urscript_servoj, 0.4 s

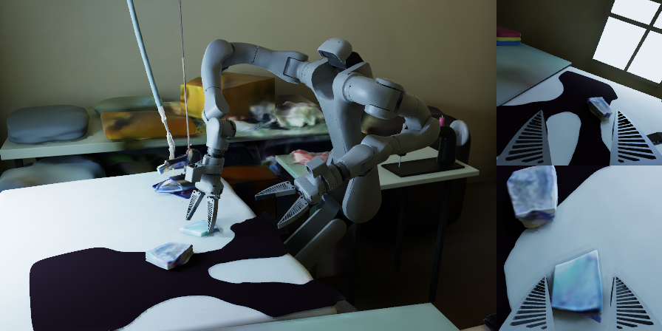R joints 38 -26 -132 -111 150 -14 -44, 352 -27 26, 29 10 -95, 35 -94 0, 111. L joints 141 -18 -9 -168 -16 31 -12, 222 258 174, 94 0 -35, 11 -94 31, 119. Base. Camera 812 1511 820, -36 -87 -34, -92 38 0
servoj([0.6665, -0.4609, -2.3007, -1.9306, 2.6126, -0.2494, -0.7611]) # right
rq_move(18) # right
servoj([2.4558, -0.3101, -0.1560, -2.9253, -0.2865, 0.5324, -0.2011]) # left
rq_move(2) # left
set_base([0.000, 0.000, 0.0000])

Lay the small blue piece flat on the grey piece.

servoj([0.6517, -0.4559, -2.3059, -1.9230, 2.6021, -0.2412, -0.7553]) # right
rq_move(14) # right
rq_move(1) # left
set_base([0.000, 0.000, 0.0002])
